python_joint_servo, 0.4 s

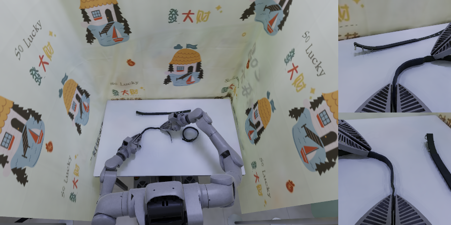R joints -44 -35 -32 -94 5 -32 65, 530 -2 24, 13 73 -67, 98 -18 -1, 3. L joints 101 20 -6 -133 -8 38 -26, 481 158 25, 76 -43 -49, -49 -87 0, 7. Camera -81 -15 1272, 51 -3 -86, -8 -100 -1
right.servo_j([-0.763, -0.611, -0.564, -1.637, 0.090, -0.562, 1.132])
right.gripper.move(0.003)
left.servo_j([1.771, 0.348, -0.113, -2.322, -0.135, 0.662, -0.456])
left.gripper.move(0.007)

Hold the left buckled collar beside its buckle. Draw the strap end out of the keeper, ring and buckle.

right.servo_j([-0.757, -0.612, -0.563, -1.634, 0.094, -0.558, 1.134])
right.gripper.move(0.000)
left.servo_j([1.771, 0.348, -0.113, -2.321, -0.136, 0.662, -0.457])
left.gripper.move(0.004)
